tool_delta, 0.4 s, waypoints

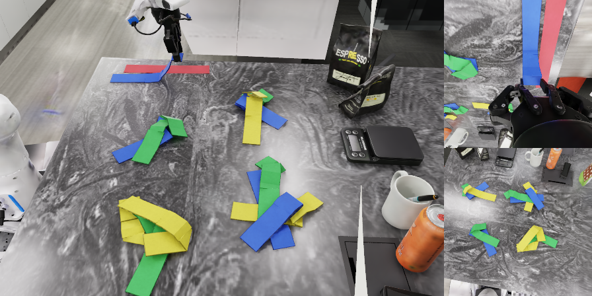R -133 613 1056, 16 99 0, 5 -1 100, 49. Camera 711, 1 70 72, 100 -1 0

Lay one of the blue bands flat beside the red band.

R459498558502493496460
